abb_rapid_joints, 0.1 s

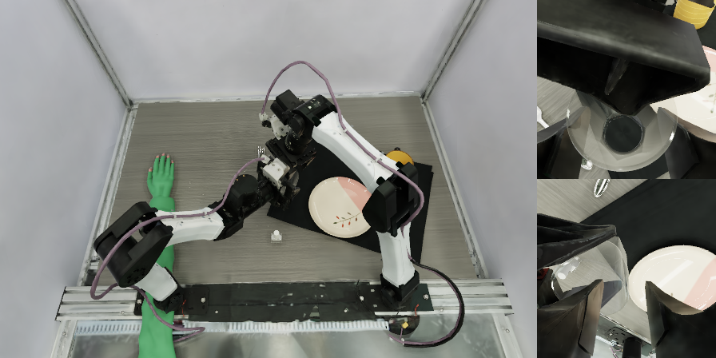R joints 37 118 120 -78 -5 0, 319 -41 170, 14 23 -96, 63 -77 -9, 39. L joints -48 90 37 42 -1 0, 303 -25 137, 67 -72 -19, -74 -68 0, 66. Camera -160 14 945, 50 2 -86, -1 -100 -3
T_ROB_R: MoveAbsJ [36.7,118.0,120.2,-78.0,-4.7,-0.3], vmax, fine, tool0;
T_ROB_R: g_MoveTo 39.0;
T_ROB_L: MoveAbsJ [-48.3,90.1,37.3,41.5,-0.8,0.0], vmax, fine, tool0;
T_ROB_L: g_MoveTo 66.1;

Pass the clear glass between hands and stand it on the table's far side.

T_ROB_R: MoveAbsJ [36.7,116.9,121.3,-78.7,-4.9,-0.3], vmax, fine, tool0;
T_ROB_R: g_MoveTo 40.3;
T_ROB_L: MoveAbsJ [-48.4,90.1,37.3,41.5,-0.9,0.0], vmax, fine, tool0;
T_ROB_L: g_MoveTo 24.7;
